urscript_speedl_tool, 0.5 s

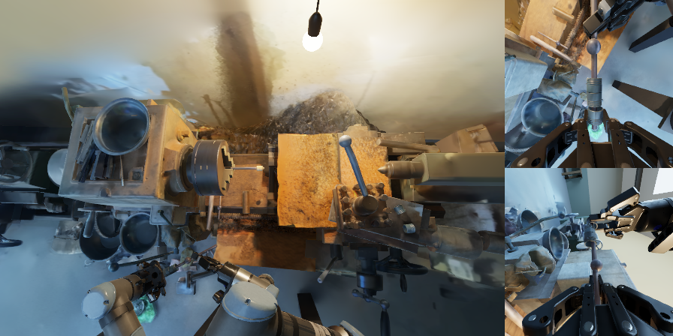R -333 927 -111, -91 4 42, 1 -100 10, 11. L -464 913 -184, -1 100 -1, 46 0 -89, 29. Camera 1050, -13 97 23, 99 13 0

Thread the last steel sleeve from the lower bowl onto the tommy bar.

speedl(in_tool([0.000, 0.000, 0.000, 0.00, 0.00, 0.00]), a=5) # right
rq_move(255) # right
speedl(in_tool([0.052, 0.000, 0.002, 0.00, 0.00, 0.00]), a=5) # left
rq_move(255) # left
